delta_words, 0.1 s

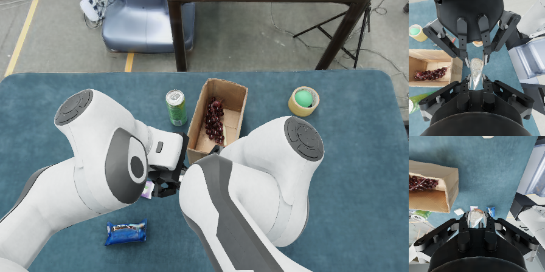R 0 647 155, -42 91 3, -8 0 -100, 35. L -51 652 166, 41 91 -9, -21 0 -98, 27. Camera 871, 0 92 39, 100 0 0

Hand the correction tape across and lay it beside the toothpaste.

R left 2 up 1 away 2 tipaway 0 close 35 L right 1 up 4 away 2 tipaway 0 close 26
